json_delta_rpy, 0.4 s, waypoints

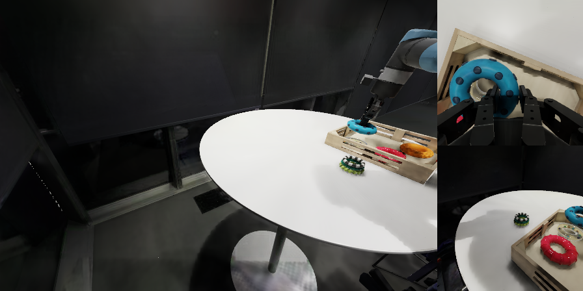R 554 -272 96, 15 7 -99, 39 -92 -1, 28. Camera 278 551 364, 76 -43 -50, -50 -87 -2

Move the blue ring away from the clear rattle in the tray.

{"arm": {"position": {"x": -11.4, "y": -26.4, "z": 22.5}, "rotation": {"roll": -2.8, "pitch": 5.4, "yaw": 3.3}, "grip": 0.00}}
